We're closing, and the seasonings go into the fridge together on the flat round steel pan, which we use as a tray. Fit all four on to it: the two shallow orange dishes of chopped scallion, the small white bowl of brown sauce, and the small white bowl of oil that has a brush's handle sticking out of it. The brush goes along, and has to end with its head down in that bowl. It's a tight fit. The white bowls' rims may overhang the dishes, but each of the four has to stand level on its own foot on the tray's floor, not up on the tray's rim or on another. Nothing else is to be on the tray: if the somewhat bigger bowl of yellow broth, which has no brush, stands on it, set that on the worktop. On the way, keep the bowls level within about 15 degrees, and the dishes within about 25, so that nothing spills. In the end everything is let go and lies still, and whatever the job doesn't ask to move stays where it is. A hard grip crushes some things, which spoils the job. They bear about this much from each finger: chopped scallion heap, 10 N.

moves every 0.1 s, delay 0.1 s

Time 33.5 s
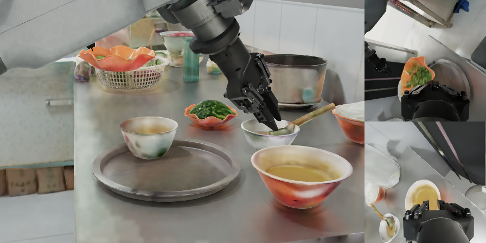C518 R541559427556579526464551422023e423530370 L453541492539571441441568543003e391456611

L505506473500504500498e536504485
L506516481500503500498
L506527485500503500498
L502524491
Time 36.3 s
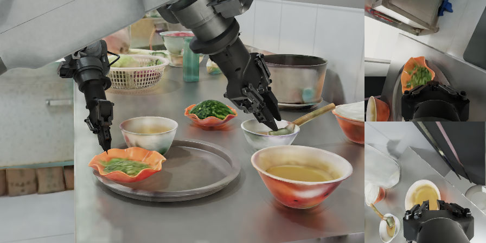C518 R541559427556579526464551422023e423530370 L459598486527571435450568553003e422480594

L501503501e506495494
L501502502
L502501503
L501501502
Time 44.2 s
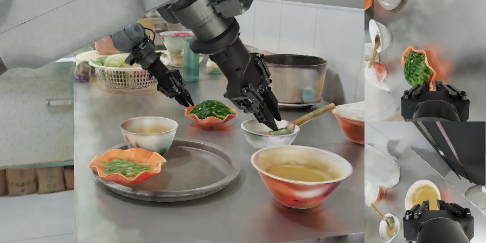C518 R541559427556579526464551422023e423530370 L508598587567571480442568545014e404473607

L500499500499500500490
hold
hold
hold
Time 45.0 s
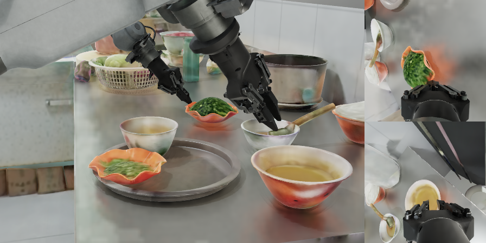C518 R541559427556579526464551422023e423530370 L508594587567571479441568544003e402471608

L501459499
L500458497
L500458498
L500458497
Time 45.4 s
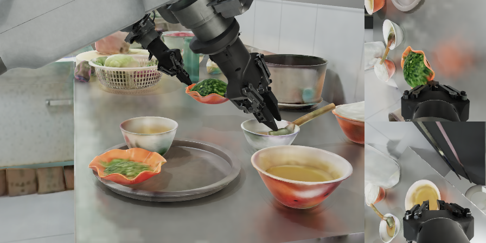C518 R541559427556579526464551422023e423530370 L508577587567571479441568544003e395462611

L500458497
L500458497
L499465498
L500473498
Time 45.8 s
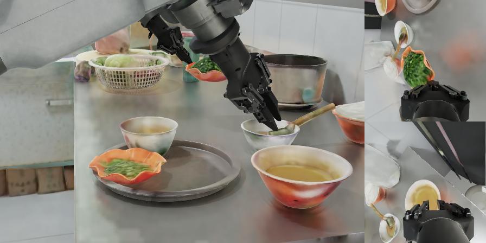C518 R541559427556579526464551422023e423530370 L508561587567571479442568545003e388456612

L499488499
L499496499e496502502
L498501499
L500500498
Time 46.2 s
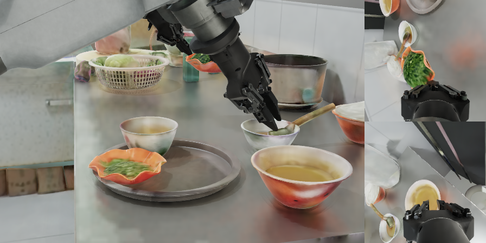C518 R541559427556579526464551422023e423530370 L508558587567571479442568544003e385455613

L500499498
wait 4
L504498491500502500498
L507497483500504500498
L511496473500506500498
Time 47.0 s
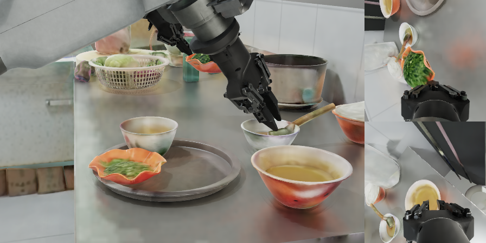C518 R541559427556579526464551422023e423530370 L509558583566571477443568546003e387454612

L513496469500506500498
L511496474500505500498
L511496475500505499498
L512496472500506499498
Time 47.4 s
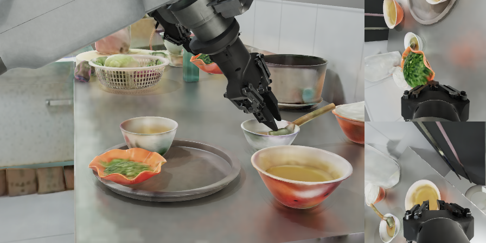C518 R541559427556579526464551422023e423530370 L513556573565571472447568550003e393453609

L512496470500506500498
L513495470500506500498
L514496469501506500498
L513496470500506500498
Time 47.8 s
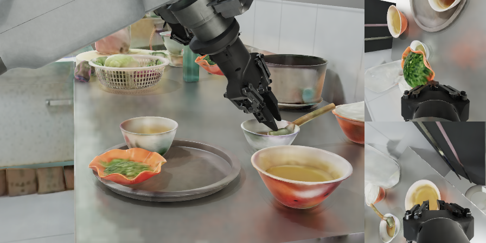C518 R541559427556579526464551422023e423530370 L518555560562571467451568555003e400452606

L513495471500506500498
L514495471500506499498
L513495470500506499498
L511501470500507500498
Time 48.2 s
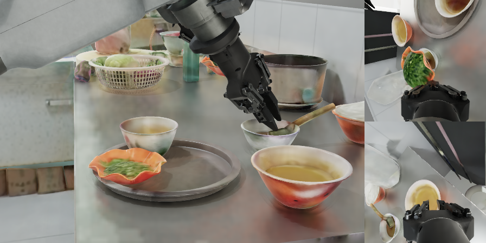C518 R541559427556579526464551422023e423530370 L523553548559571461457568560002e408451601

L510505468500507500498
L507505477500505500498e513508492
L501513480500506500498e510511495
L497522480500507499498
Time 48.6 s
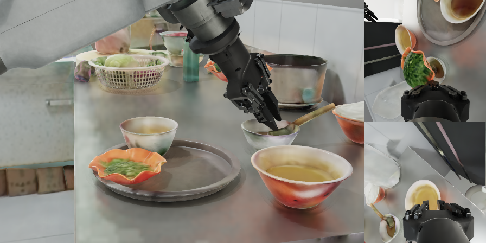C518 R541559427556579526464551422023e423530370 L526554536555571456463568564002e415453597

L495521482500505500498
L493523485500505501498
L493526485500506500498
L490530485500506500498
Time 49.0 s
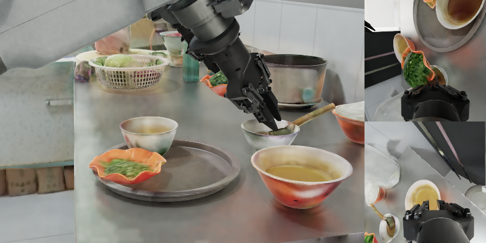C518 R541559427556579526464551422023e423530370 L523564527550571450471568567002e420458594

L490530486501505500498
L491531485501506500498
L491529484500506500498
L490530486500505501498
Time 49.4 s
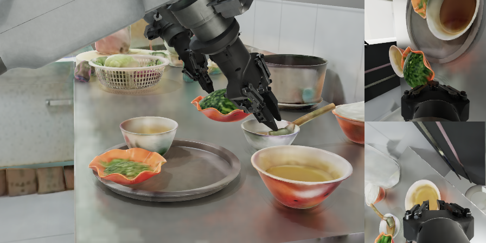C518 R541559427556579526464551422023e423530370 L520574521547571447476568570002e424463591

L490531486500506500498
L491527487500505500498
L491526491501503500498
L491523492501503500498
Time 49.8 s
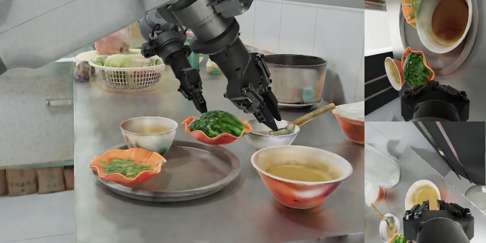C518 R541559427556579526464551422023e423530370 L516585515542571443482568571002e428469588

L491519494
L492515498
L493512499500501500498
L491512499
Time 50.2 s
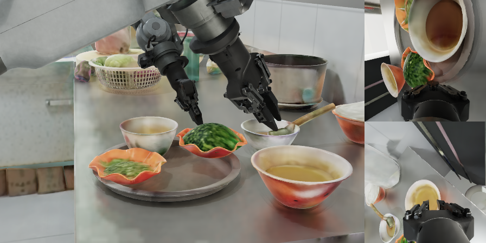C518 R541559427556579526464551422023e423530370 L513591512541571443484567572002e429473587

L492510500
L494508500
L494507500
L494506500
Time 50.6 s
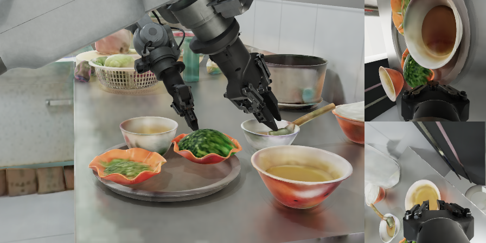C518 R541559427556579526464551422023e423530370 L510594512540571442484567572002e429474587

L495506501
L495506501
L496506501
L497505501
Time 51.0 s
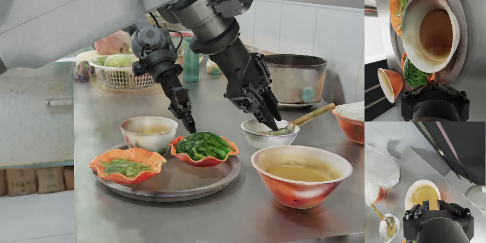C518 R541559427556579526464551422023e423530370 L509596512540571442484567572002e429475587

L498504500
L499503501
L499502501
L499502501
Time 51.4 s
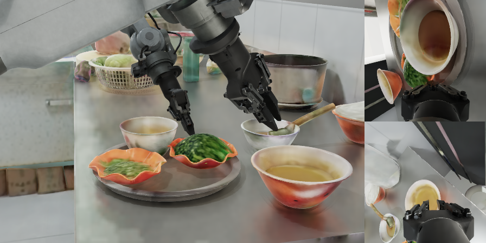C518 R541559427556579526464551422023e423530370 L508597512540571442484567572002e429476587

L500502501
L500502501
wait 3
L499501501500500500514
L500501501500500500511
L500500500500500500508
hold
hold
